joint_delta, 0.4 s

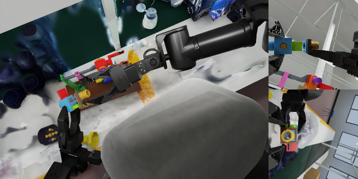R joints -78 -42 108 -117 -42 -10 9, 301 154 276, -4 97 -24, 94 12 32, 48. L joints 42 29 1 -105 -66 -27 62, 285 229 248, 79 -34 51, 34 -45 -82, 36. Camera 145 34 873, 19 -7 -98, -34 -94 0

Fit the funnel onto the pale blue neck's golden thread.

R485430510462485492531544 L500500500500500500500464
